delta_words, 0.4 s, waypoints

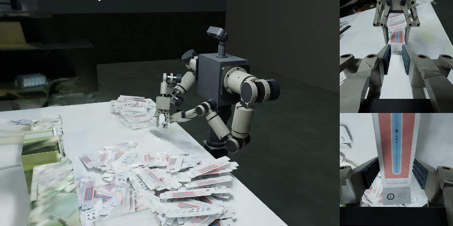R -54 761 1857, -6 92 -39, 87 24 43, 49. L -2 709 1791, -53 48 70, 84 26 47, 19. Camera 861, 0 34 94, 100 0 0

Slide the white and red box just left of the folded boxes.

R right 0 tipaway 0 close 15 L left 6 up 17 away 18 tipnear 6 tipright 4 close 19
